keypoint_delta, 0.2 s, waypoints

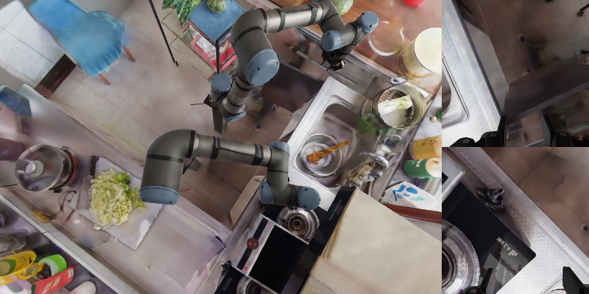R 303 1000 -57, 4 100 2, -21 -1 98, 72. L 560 1001 597, -1 100 0, -59 0 81, 40. Camera 1888, 0 99 16, 100 0 0

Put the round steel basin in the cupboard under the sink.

R491491492496500493496501502 L500500500497500503502500496
